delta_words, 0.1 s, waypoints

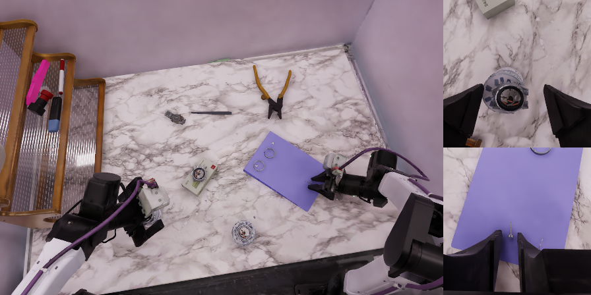R 262 865 249, -82 47 33, 36 -1 93, 21. L -204 803 147, 55 78 31, 48 1 -87, 84. Camera 891, -1 92 39, 100 1 0

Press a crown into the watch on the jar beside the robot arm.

R near 1 tipaway 0 close 1 L up 12 tipaway 3 tipright 6 open 1
